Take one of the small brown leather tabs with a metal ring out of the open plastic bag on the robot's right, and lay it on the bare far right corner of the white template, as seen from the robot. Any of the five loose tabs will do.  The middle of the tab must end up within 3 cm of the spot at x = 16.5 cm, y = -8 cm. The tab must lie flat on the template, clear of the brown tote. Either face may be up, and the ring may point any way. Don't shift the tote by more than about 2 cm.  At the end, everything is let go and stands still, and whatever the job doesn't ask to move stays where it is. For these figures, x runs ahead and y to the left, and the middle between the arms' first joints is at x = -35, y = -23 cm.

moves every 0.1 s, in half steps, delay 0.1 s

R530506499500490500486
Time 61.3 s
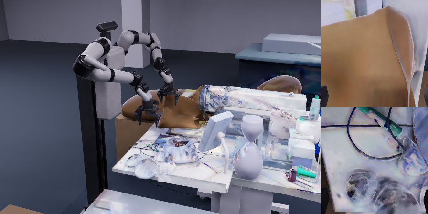C520 R485673646502600499593498463089e414586616 L516673730499600499408500538089e488586802

R560512500500482500486
R556512502501484502492
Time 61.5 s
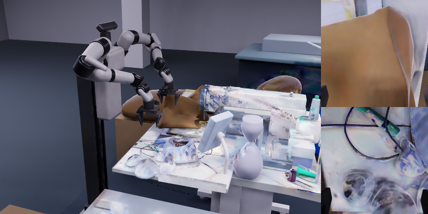C520 R488674645502600498594498467079e416587616 L516673730499600499408500538089e488586802

R559512507503478501489
R566516504503470501489
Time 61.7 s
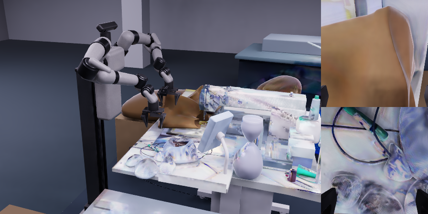C520 R494675645501600499596498473072e420589616 L516673730499600499408500538089e488586802

R552512501500478500493e539510506
R550512506500476500489e540512508
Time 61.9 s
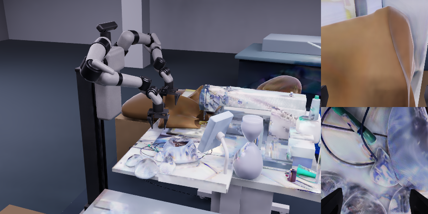C520 R500677644502600499598498482062e424591616 L516673730499600499408500538089e488586802

R560518505501468502489
R572524502501466502482
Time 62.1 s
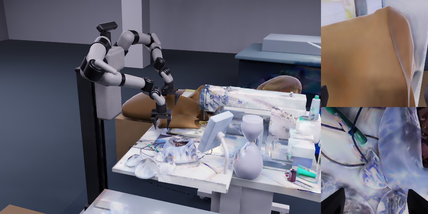C520 R504678645502600499600498491054e427591617 L516673730499600499408500538089e488586802

R569528505501466502490
R561530508501468504481
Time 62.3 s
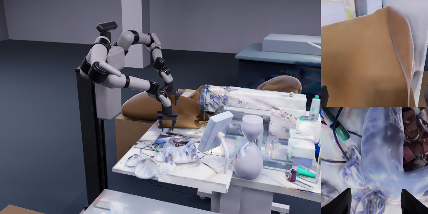C520 R512680644502600499600498503043e432594618 L516673730499600499408500538089e488586802

R554528507501474504488
R546522508503478501493
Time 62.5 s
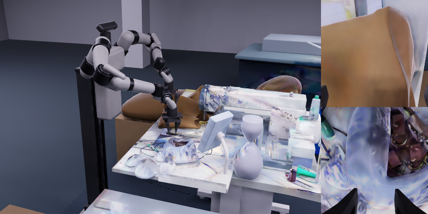C520 R518683643501600499599499514030e436597619 L516673730499600499408500538089e488586802

R530516510503486501500
R523514508501490502500
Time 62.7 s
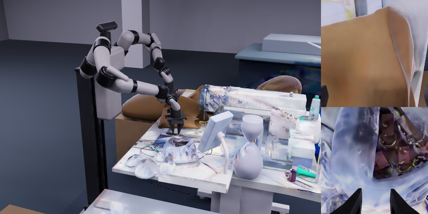C520 R522684644502600499598499520026e439600620 L516673730499600499408500538089e488586802

R521514505501492502500
R521512505501494502500
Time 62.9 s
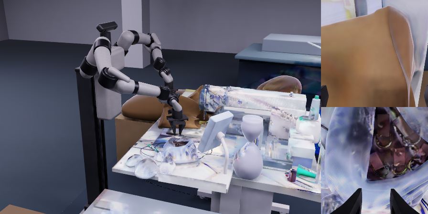C520 R524685644501600499597499523026e441601621 L516673730499600499408500538089e488586802

R517512506501494502500
R514510508
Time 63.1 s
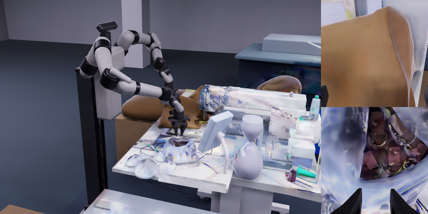C520 R526686643501600499597499525026e443602622 L516673730499600499408500538089e488586802

R513508506501496502500
R510508505
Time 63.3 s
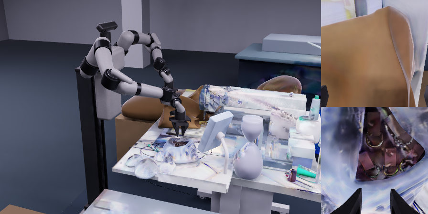C520 R527687644501600499596499527026e444603622 L516673730499600499408500538089e488586802

R510508505501496502500
R510508505
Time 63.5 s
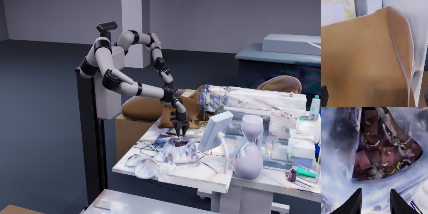C520 R528688644501600499596499528026e445603623 L516673730499600499408500538089e488586802

R508506503
R504504505
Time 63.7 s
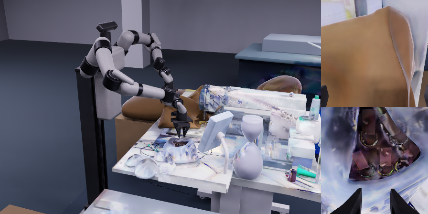C520 R529688643501600499596499529026e445604623 L516673730499600499408500538089e488586802

R500502506
R500502504
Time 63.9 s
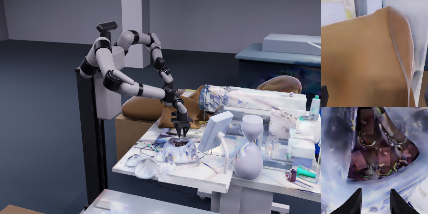C520 R529688644501600499596499529026e446604623 L516673730499600499408500538089e488586802

R499502503
R501502504
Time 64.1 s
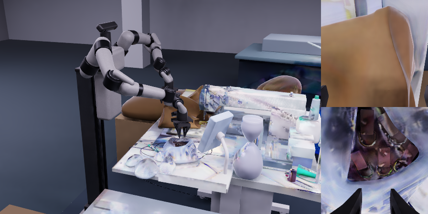C520 R529688644501600499596499529026e446604623 L516673730499600499408500538089e488586802

R501502504
hold
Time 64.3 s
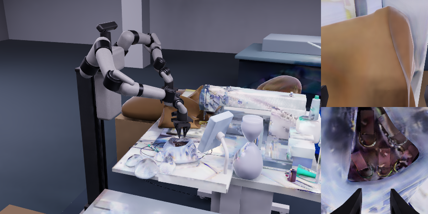C520 R529688644501600500596499529026e446605624 L516673730499600499408500538089e488586802

hold
hold
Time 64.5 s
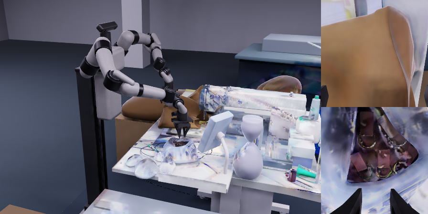C520 R529688644501600500596500529026e446605624 L516673730499600499408500538089e488586802

hold
R505524507490498497500
R508548514478496494500
R505564524474496493500
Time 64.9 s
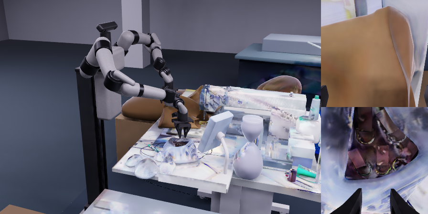C520 R530690643502600494596500529026e447606625 L516673730499600499408500538089e488586802

R505566524476496492500
R511550511486498492500
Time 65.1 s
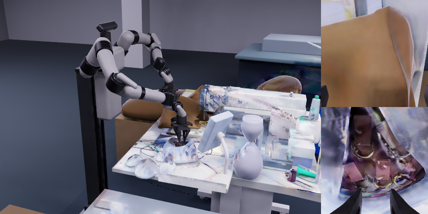C520 R530697646503599484595502531026e449609627 L516673730499600499408500538089e488586802

R510540505496498495500
R506530500
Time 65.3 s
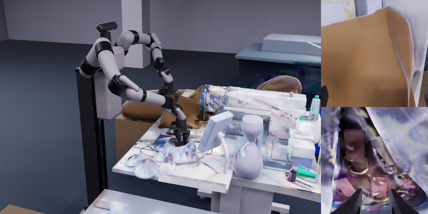C520 R530702647505598480595502532026e451612629 L516673730499600499408500538089e488586802

R504522500
R505514507
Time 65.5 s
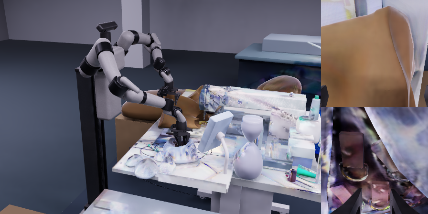C520 R530705646505598479595502532026e451613630 L516673730499600499408500538089e488586802

R504510505
R504506505501500497482
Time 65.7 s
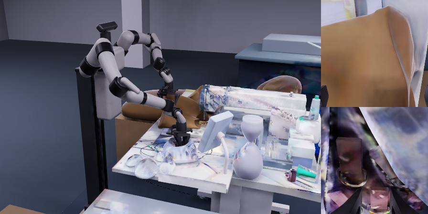C520 R530706646505598479595502532026e452614630 L516673730499600499408500538089e488586802

R504506505501500497482
R501506504501500497490
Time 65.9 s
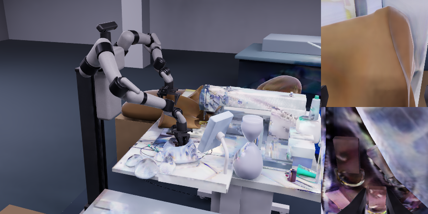C520 R531706646505598479595501532017e452614630 L516673730499600499408500538089e488586802

R501504502501500497495
R501504502501500497495
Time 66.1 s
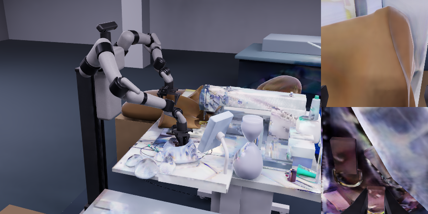C520 R531706646506598480595501532015e452614630 L516673730499600499408500538089e488586802

R501504502501500497494
R497488499
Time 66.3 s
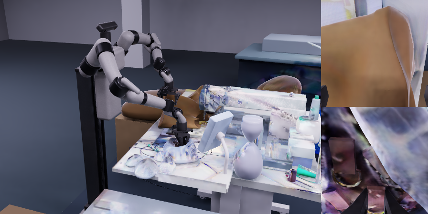C520 R532706646506598480595501532015e452614630 L516673730499600499408500538089e488586802

R496470495
R487460511
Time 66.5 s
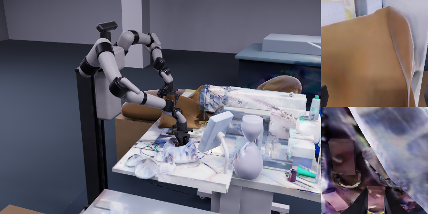C520 R531706647507598481595500532015e451614630 L516673730499600499408500538089e488586802

R483454522
R491440532
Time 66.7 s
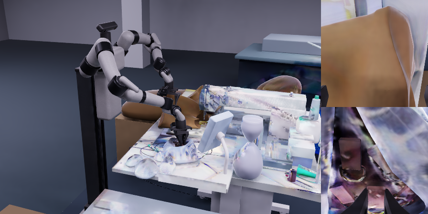C520 R530702649508598481595499532015e450612628 L516673730499600499408500538089e488586802

R503424531
R511442513
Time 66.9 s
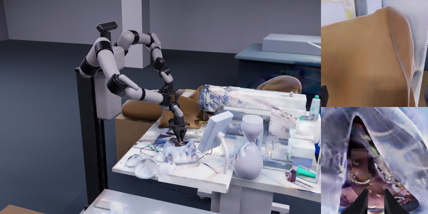C520 R528698653507598481594500533015e450609628 L516673730499600499408500538089e488586802

R509470501
R499496492
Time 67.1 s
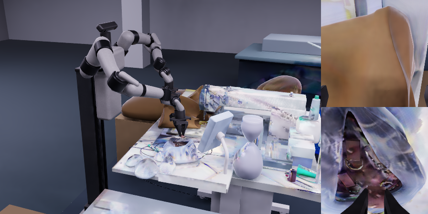C520 R530692655508598481594498533015e450607628 L516673730499600499408500538089e488586802

R495498493
R496498495
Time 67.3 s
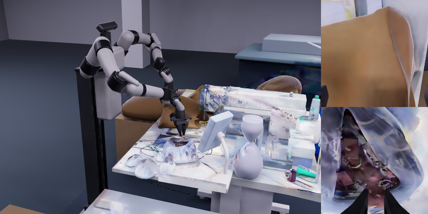C520 R530692654508598481594498533015e450607627 L516673730499600499408500538089e488586802

R498498494
hold
